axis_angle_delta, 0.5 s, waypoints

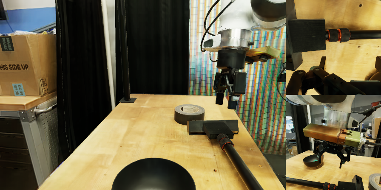R 321 -45 149, 6 23 -97, -28 94 20, 81. Camera 402 522 360, 28 -91 -30, -96 -28 -4

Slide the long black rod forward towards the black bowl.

position: -1.1 3.1 -3.0; rotation: -0.15 -0.08 0.99 37.6
